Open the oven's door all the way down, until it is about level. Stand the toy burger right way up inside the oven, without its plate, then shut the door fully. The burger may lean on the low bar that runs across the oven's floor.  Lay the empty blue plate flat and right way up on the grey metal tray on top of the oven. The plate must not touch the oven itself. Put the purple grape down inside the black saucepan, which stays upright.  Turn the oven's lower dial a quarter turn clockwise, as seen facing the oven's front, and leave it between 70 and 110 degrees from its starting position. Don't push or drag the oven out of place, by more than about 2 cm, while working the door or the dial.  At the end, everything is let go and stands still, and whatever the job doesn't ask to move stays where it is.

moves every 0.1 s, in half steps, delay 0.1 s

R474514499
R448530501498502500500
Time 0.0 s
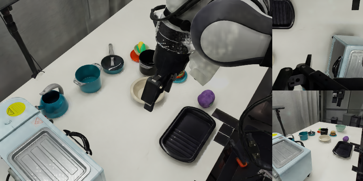C551 R511634346482597486447478418088e628573302

R424542500498504498500
R432536498496504498500
R424536498496506498500
R416532498496506498500
R406534497496508498500
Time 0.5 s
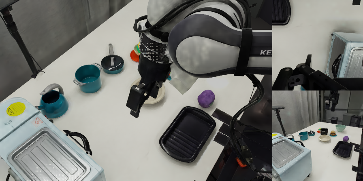C551 R502641346483598486446479419088e622572305

R422524496496506498500
R420528498494506498500
R414530500494506498500
R406534499494508500500
R422526498496506500500
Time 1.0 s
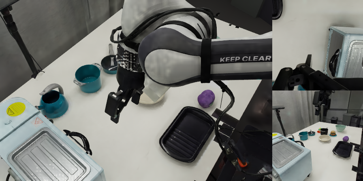C551 R488649346483597485443478421088e609571311

R418528496496506498500
R414530498496506498500
R404534499496506498500
R422528502496506498500
R418532502498506498500
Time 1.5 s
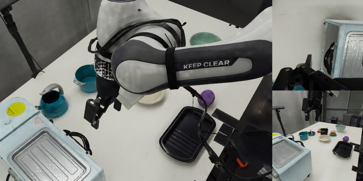C551 R476655345483597484442477422088e599573316

R414534504498506498500
R404536505498506498500
R422528504
R420534504500506498500
R416538504500506498500
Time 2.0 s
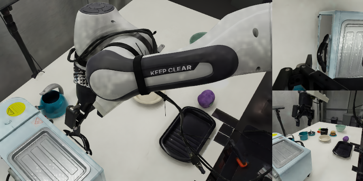C551 R463663345484597482440475424088e586578322

R414540504500506498500
R412552501500506498500
R416558500500506498500
R432550500
R446546497
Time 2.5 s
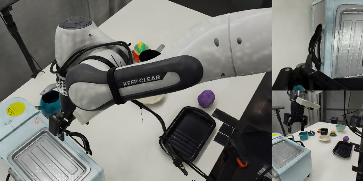C551 R451672344484597481438475426088e575583325

R458540496
R466536496
R474524497
R478522497
R482518497
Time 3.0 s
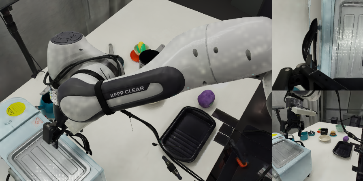C551 R447680343484597481438475426088e570587327

R484516499
R484518499
R484518499
R486518497
R486518497
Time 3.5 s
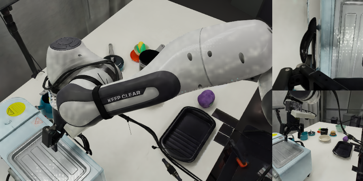C551 R445683342484597481438475426088e568588327

R488512499
R490506501
R492502500
R492500502
R492500500
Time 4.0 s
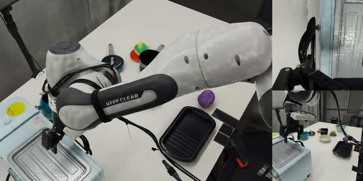C551 R445685342484597481437475426088e567589327

R492500500
R494500500
R496500500
hold
hold
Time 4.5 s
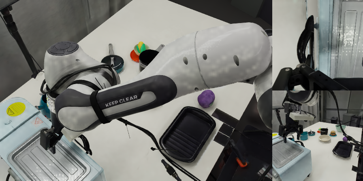C551 R444685342484597482437476427088e567589327

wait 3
R502508498
R500518498
R500524496
R498526496
R498524496
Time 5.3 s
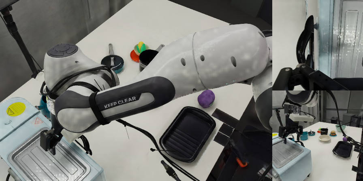C551 R443687342484597482437476427088e566590328

R498522496
R500518500498500502500
R504514504
R511508509492500506500
R517504515489500511500
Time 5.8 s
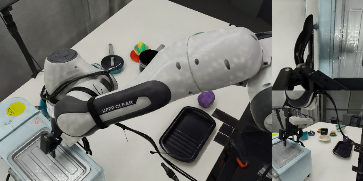C551 R443690341484597481436476427088e565591328

R527502525481500517500
R542502536475498523500
R557502547469498530500
R567508555466498534500
R573516558464498536500
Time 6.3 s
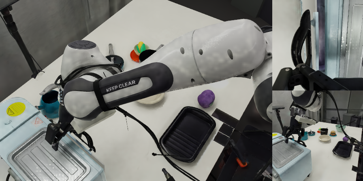C551 R445689347471589465440455434088e569590333

R573522556464498536500
R573536554472498532500
R571546548477498525500
R564560539487498517500
R556568533493496510500
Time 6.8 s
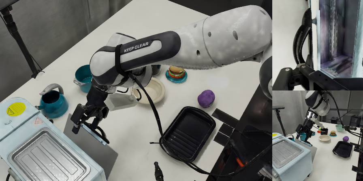C551 R456696360457575450450434444088e575589342

R543556522496496506500
R535562518
R531570518500500504500
R525558517
R523564517504500502500
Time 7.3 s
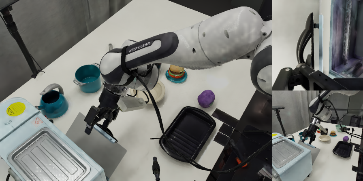C551 R462708364457574448451433444088e574592347

R519562515504500500500
R517554513506500500500
R515552513506500500500
R513544513508500500500
R511540511508500500500
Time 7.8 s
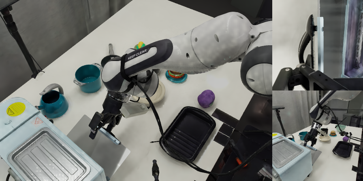C551 R464717365458575449450434444088e571596350

R509532510508500500500
R509528510506500500500
R508526508506498500500
R509526510506498500500
R507526510508498502500
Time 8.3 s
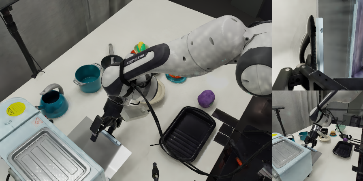C551 R464722365459576450448435444088e570598351

R507524510508498502500
R507518510506498502500
R507512510
R505508510
R505506510
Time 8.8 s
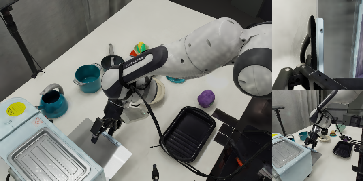C551 R464724365459577451449436443088e569599351

R505506510
R504504508
R504502504
hold
hold
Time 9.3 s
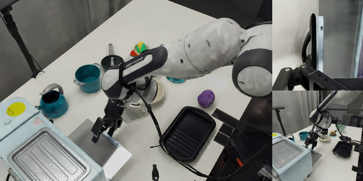C551 R465725367459578452450437441088e569599351

hold
hold
R510486507
R519476517
R532444532498504498500
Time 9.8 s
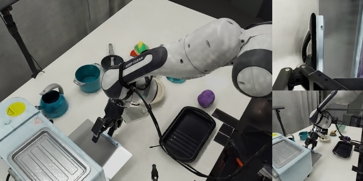C551 R465725367459578452449437441088e569598351

R542414542496506496500
R561390553486518493500
R575378560477530487500
R583394560475536485500
R585412556473536483500
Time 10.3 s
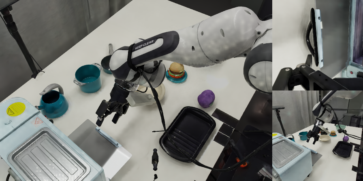C551 R472710380455576453442435451088e576593349

R578434542475532485500
R576452540475532485500
R576464542475532485500
R574472542475532485500
R576478546475532485500
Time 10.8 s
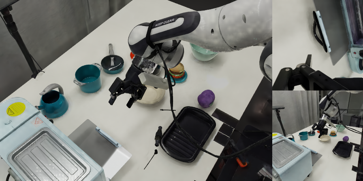C551 R484702392450574454430435472088e583588349

R579482548473532485500
R579484548473532485500
R579486550473532487500
R577486552473532487500
R575486552473532487500
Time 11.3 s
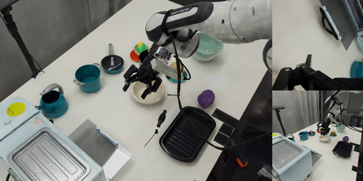C551 R496701403446572455423437492088e587587351

R575488552473532487500
R573488554473532487500
R569488557473532487500
R567488559473532487500
R567490563473532489500
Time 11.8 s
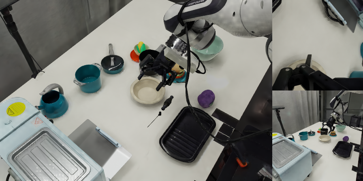C551 R510701415442570458419443515088e591588354

R565494563471530489500
R565496565471530489500
R564500567471532489500
R564500567471532489500
R564500567471532489500
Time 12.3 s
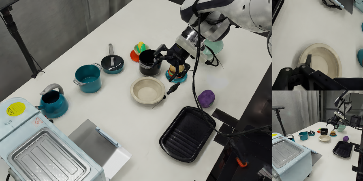C551 R524700429438569463422451539088e595589358

R564500569471530489500
R564500569471530489500
R564500569469530490500
R566502569469532490500
R566502569469532490500
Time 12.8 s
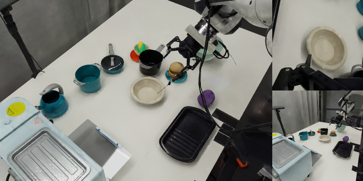C551 R537700442435569467429461559088e598592363

R566502571471532489500
R566502571471532489500
R566502571469530490500
R566502571469532490500
R568504573469532490500
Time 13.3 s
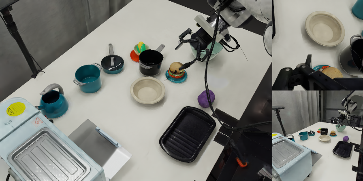C551 R549700455433569472441474576088e601597369

R566504571470532492500
R555514565469534490500
R545522556469534490500
R534526546472530491500
R513530527474524493500
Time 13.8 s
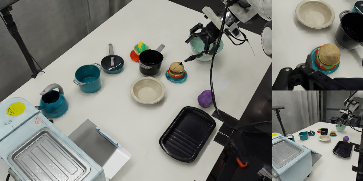C551 R559702467432570477457487589088e603602374

R501530514478518495500
R494528504482514495500
R492524500484514497500
R492522500486512497500
R492522500488512495500
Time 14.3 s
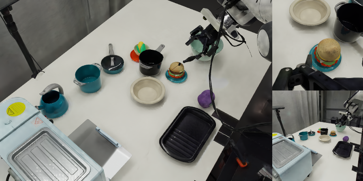C551 R558706468432569477463494593088e603606376

R494522500488512495500
R494522498488512495500
R498518498490510497500
R502514498490508499500
R504510498492508498500
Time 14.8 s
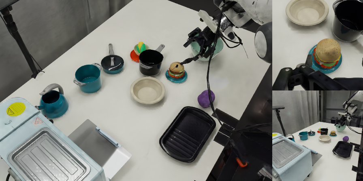C551 R556709468432570478466497594088e602607377

R506508498492508498500
R506506498492506498500
R506506496492506498500
R506506496494504498500
R506504496
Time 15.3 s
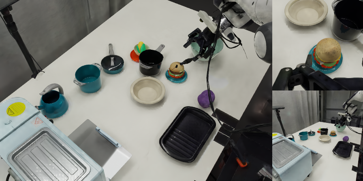C551 R556710468432570478468499595088e602607377

R504502498
hold
hold
hold
hold
hold
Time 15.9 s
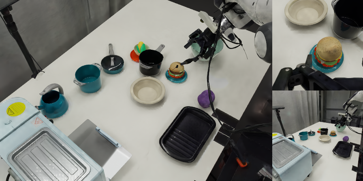C551 R557710468432570478469500595088e602607377

hold
hold
hold
hold
hold
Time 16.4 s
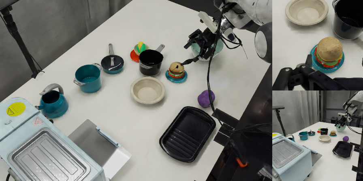C551 R557710467432570477468500595088e602607377

hold
R490516495
R481534489
R469554486
R463566484
R469556488
R469550490
R472540493
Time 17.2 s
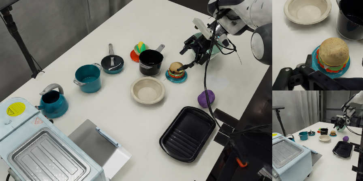C551 R552718465433570475468502595088e600610378

R472536495
R476532495
R480528497
R484524497
R484522497
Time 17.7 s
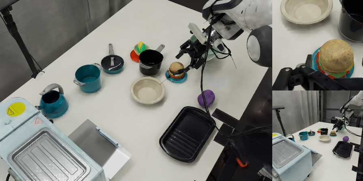C551 R548723463433570475468503595088e598611379

R484522497
R482522497
R482524497
R486520497
R490516499
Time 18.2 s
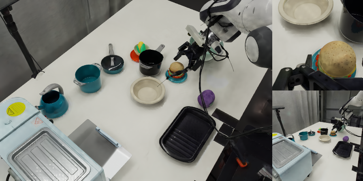C551 R546725463433570475468503595088e598612379

R494512500
R496510502
R496510502
R496510500
R498510500
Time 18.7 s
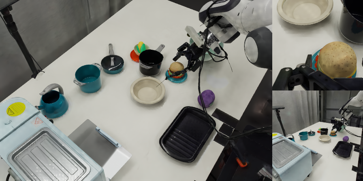C551 R545726463432570476468501595088e597612380

R498508498
hold
hold
hold
R504498502
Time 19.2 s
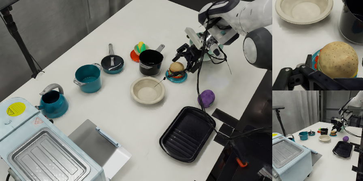C551 R545727463432570477468500595088e597613379

hold
hold
hold
hold
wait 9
R498498498498500500460
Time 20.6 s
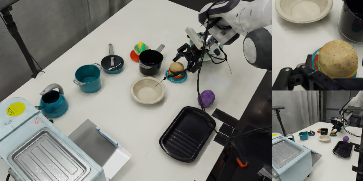C551 R545727463432570478469500595088e596613379

R498498498498500500460
R498498498498500500460
R500498500500500500460
R500498500500502500460
R500500498500502500460
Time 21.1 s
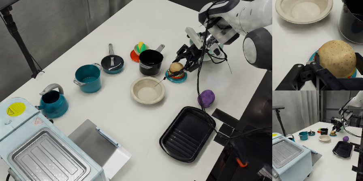C551 R545727463432570477468500595062e596613379

R500500498500502500460
R500500498500502500460
hold
hold
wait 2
R502470494
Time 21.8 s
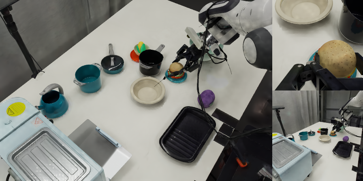C551 R545727463432570477469500595062e597611379

R503438490
R507398478500496498490
R510366463500490498490
R492366432498484498490
R475378407496480498490
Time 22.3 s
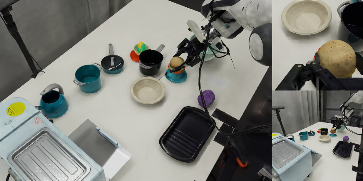C551 R544711460431569477466499594062e597604374

R459422398496480498490
R449460399496482496490
R447486403496484496490
R464498428498488496490
R463502436500490496490
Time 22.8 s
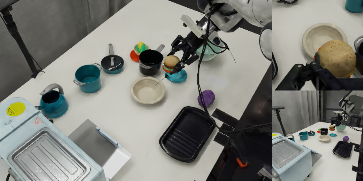C551 R533700444433567468457500590062e596594364

R461502440502490498490
R451500434502488498490
R461498448502490500490
R457498446504490500490
R453496444504490500490
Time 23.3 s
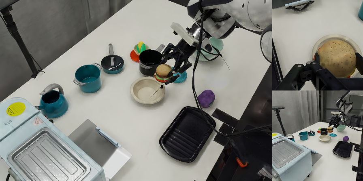C551 R525701433435567463452502588062e594591360

R445496437504488502490
R455496452504490502490
R453496450504490502490
R449496449502490502490
R443496441502490504490
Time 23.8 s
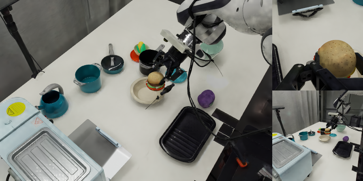C551 R516701423438566459447502585062e591590357

R454496454502492504490
R451496450504492504490
R449496449504490504490
R441494441504490504490
R454494454504492504490
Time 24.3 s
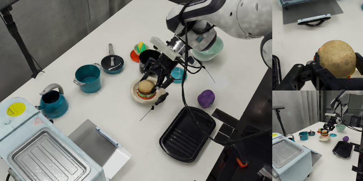C551 R505701410439565454441502581062e589589354

R449496453504492504490
R447496449502490504490
R441496443502490504490
R452496456502492502490
R450496455502492502490
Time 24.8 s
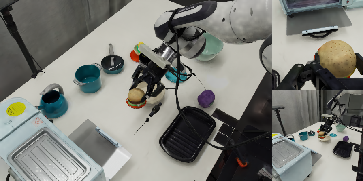C551 R495701399441564450436502577062e586588351

R445496451502492502490
R439496443502490502490
R450496457502492502490
R447498453500494502490
R443500451500494502490
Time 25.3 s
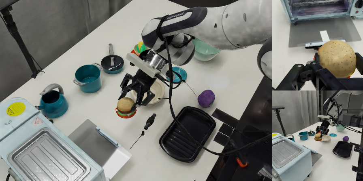C551 R486701388444563446431501573062e583588349

R437502445500492502490
R448504459
R444510457498494502490
R438514455
R431520449496496504490
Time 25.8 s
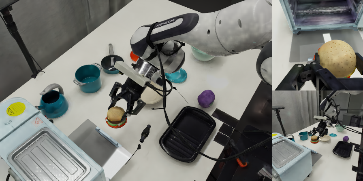C551 R477701377446562443428501569062e580588347

R442520463
R438526461496496504490
R434530459496496504490
R426534454496496506490
R436530467496496506490
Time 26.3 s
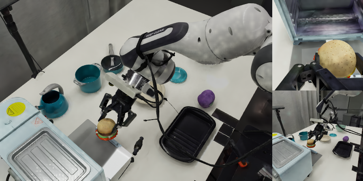C551 R470704367446560440426502568062e576590346

R432532463496496508490
R430532464496496508490
R424534458497496510490
R417534448499496510490
R415530444498498508490
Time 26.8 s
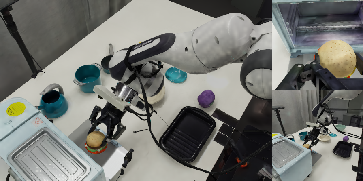C551 R460709355446556437425503566062e570595346

R426524454500498508490
R424516454502498506490
R426512458502500506490
R434508469
R438508471
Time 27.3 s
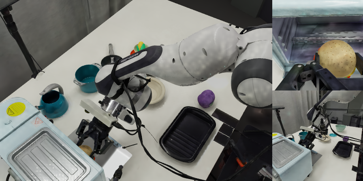C551 R450711344446555436424501565062e565598345

R445508477
R447508481
R451508485
R458506492
R462508496
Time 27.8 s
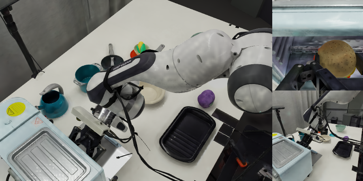C551 R445712338446555436424501565062e562600343

R464510498
R464512496
R466512498
R468516500
R470520504
